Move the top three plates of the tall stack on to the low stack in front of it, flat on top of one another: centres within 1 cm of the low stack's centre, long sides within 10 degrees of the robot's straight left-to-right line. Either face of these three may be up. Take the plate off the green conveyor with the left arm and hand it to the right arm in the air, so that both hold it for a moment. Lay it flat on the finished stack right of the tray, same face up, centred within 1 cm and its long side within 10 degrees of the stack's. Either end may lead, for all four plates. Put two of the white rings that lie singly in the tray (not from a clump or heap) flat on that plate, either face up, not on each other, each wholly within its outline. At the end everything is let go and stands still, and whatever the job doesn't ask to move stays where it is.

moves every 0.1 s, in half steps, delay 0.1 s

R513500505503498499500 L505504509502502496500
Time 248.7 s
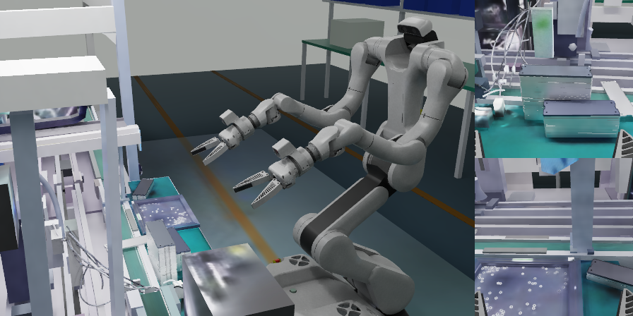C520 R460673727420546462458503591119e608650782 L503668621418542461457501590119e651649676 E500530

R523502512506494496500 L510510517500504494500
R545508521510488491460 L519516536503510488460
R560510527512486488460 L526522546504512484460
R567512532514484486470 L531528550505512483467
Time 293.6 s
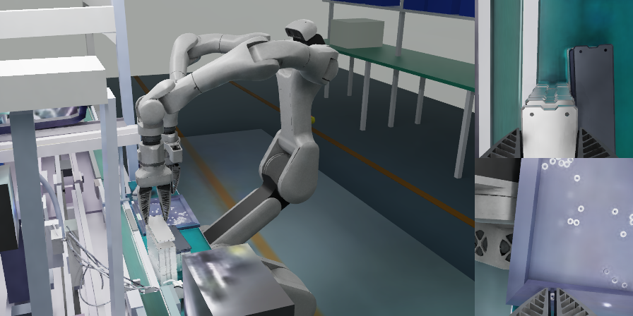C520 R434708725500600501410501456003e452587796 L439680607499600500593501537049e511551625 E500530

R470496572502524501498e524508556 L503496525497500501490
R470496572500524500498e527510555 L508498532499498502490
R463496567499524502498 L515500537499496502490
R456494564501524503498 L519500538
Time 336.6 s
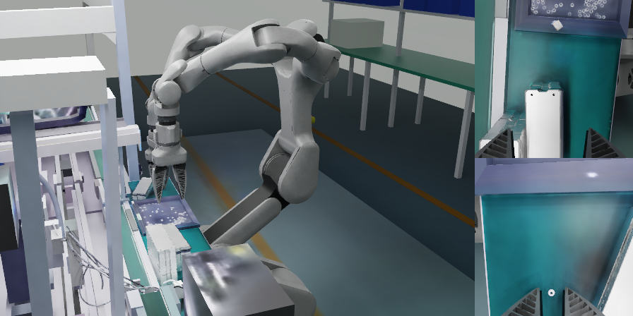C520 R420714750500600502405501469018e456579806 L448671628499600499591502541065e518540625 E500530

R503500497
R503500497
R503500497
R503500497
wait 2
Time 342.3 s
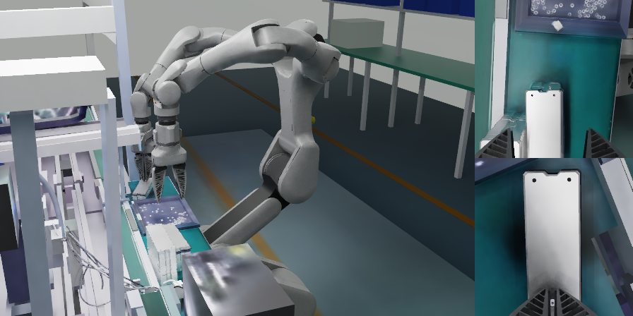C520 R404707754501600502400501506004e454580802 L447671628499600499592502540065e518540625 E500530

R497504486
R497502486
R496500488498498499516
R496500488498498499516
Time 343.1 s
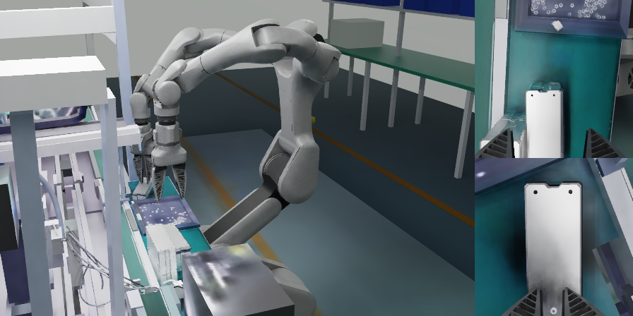C520 R404708752501600500400501505018e454581802 L447671628499600499592502540065e518540625 E500530

R511478500502496501500
R522486498502492501500
R544496492500484500500
R554502490500480500500
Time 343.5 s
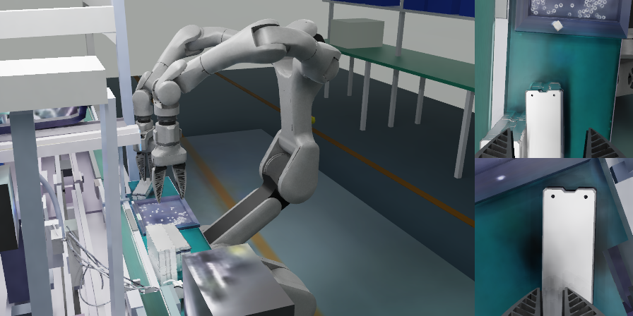C520 R409705751501600501400501500018e455579803 L447671628499600499592502540065e518540625 E500530

R562506482500476500500
R561506478501476503500
R558506465499476502500
R552504459499474502500e495510491
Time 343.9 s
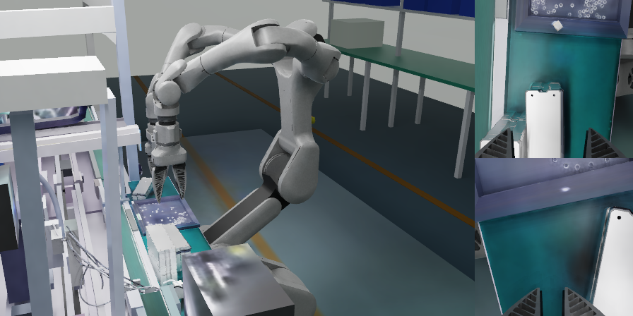C520 R422707746501600501401502485018e456578805 L447671628499600499592502540065e518540625 E500530

R537504446501476503500e488512476
R534506438500478500500
R528506434500478500500
R521504429500478500500
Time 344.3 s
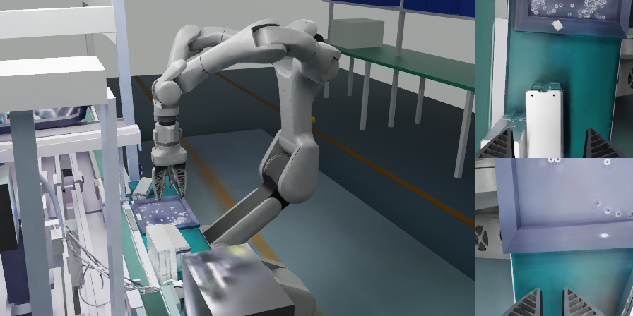C520 R430708737501600502405501470018e454579800 L447671628499600499592502540065e518540625 E500530

R520504422499478502500
R519504423499478502500
R521504424500478500500
R520504422500480500500
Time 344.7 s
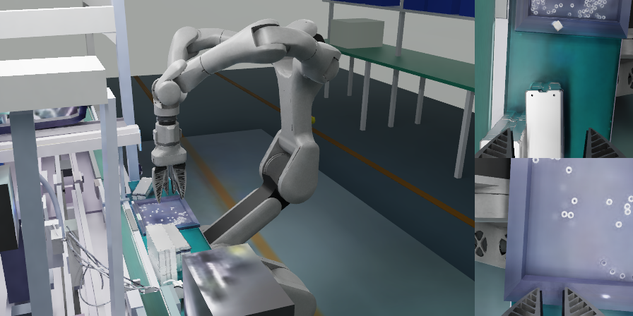C520 R434708723500600502410501457018e450580789 L447671628499600499592502540065e518540625 E500530

R520504420498480499500e491522442
R521504424498480499500e495522448
R517504455498486499500
R515502459498488499500
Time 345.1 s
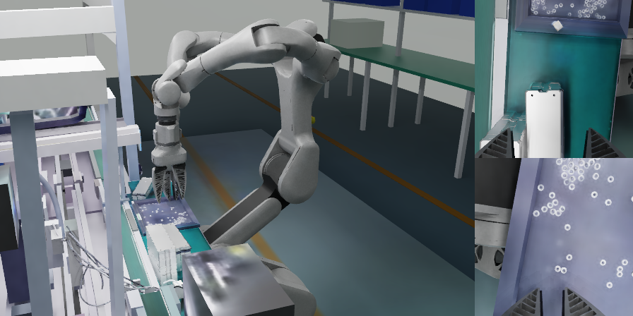C520 R437709710500600502416501446018e449583779 L447671628499600499592502540065e518540625 E500530

R510500454499488502500
R512500451499488502500
R511500463498490499500
R507500468498492499500
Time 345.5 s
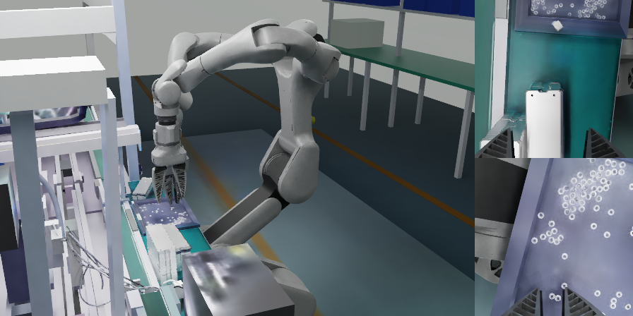C520 R439710703500600502419501441018e449584773 L447671628499600499592502540065e518540625 E500530

R505500472498494499500
R506498474497494501500
R506498476497494501500
R504498476
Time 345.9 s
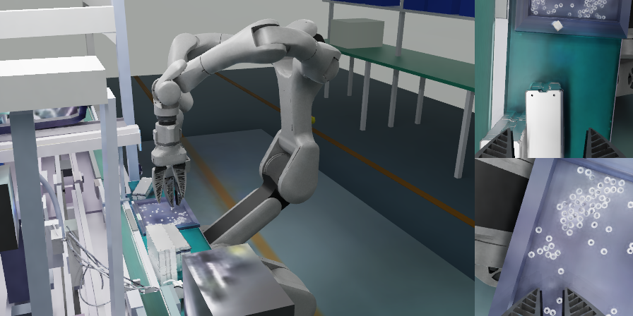C520 R441710700500600502422501438018e449584770 L447671628499600499592502540065e518540625 E500530

R504498476498494499500
R505498478
R502498484
R500500489
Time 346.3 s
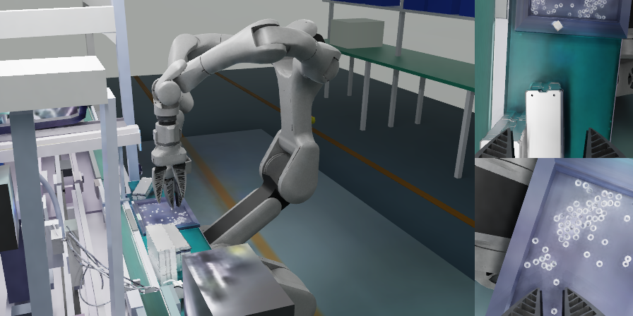C520 R441710697500600502423501436018e449584767 L447671628499600499592502540065e518540625 E500530

R502498490
R502498490
R501498492
R501498492
